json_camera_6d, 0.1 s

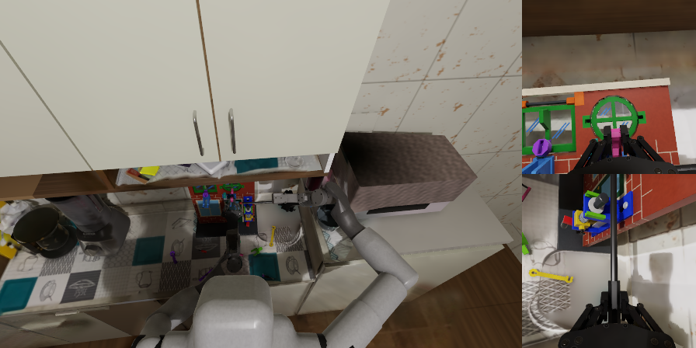R 84 120 1164, -57 14 81, -4 -99 15, 15. L -120 107 1111, -4 -99 10, 100 -4 6, 12. Camera 1231, 2 -63 -77
{"right": {"position": [0.084, 0.120, 1.164], "rotation": [-0.823, -0.048, -0.566, -0.042, -0.988, 0.146], "gripper": 0.015}, "left": {"position": [-0.120, 0.107, 1.111], "rotation": [0.056, -0.103, -0.993, 0.998, -0.035, 0.060], "gripper": 0.012}}

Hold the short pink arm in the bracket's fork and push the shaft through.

{"right": {"position": [0.084, 0.120, 1.164], "rotation": [-0.823, -0.047, -0.566, -0.043, -0.989, 0.144], "gripper": 0.000}, "left": {"position": [-0.119, 0.110, 1.114], "rotation": [0.057, -0.105, -0.993, 0.998, -0.032, 0.060], "gripper": 0.000}}
